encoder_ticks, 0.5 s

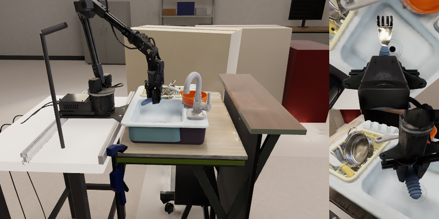R joints -22 -11 43 2 56 -61, 201 -81 115, 1 1 -100, 61 -80 0, 22. Camera 261 -900 421, -2 92 -39, 100 2 -1
1799,1926,2541,2074,2689,1356,22

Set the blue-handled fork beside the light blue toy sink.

1893,1835,2450,2071,2878,1472,0
